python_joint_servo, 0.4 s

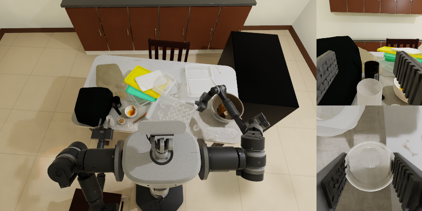R joints -56 60 55 -76 51 85 -54, 550 -336 53, 5 20 -98, 96 -27 0, 40. L joints -44 -103 96 -117 25 -26 -10, 373 397 200, 99 -7 12, -7 -100 0, 56. Camera -179 15 1399, 49 -1 -87, -2 -100 0
right.servo_j([-0.983, 1.044, 0.966, -1.325, 0.890, 1.485, -0.936])
right.gripper.move(0.040)
left.servo_j([-0.774, -1.805, 1.681, -2.040, 0.434, -0.450, -0.170])
left.gripper.move(0.056)

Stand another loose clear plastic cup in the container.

right.servo_j([-0.962, 1.027, 0.969, -1.374, 0.907, 1.533, -0.900])
right.gripper.move(0.038)
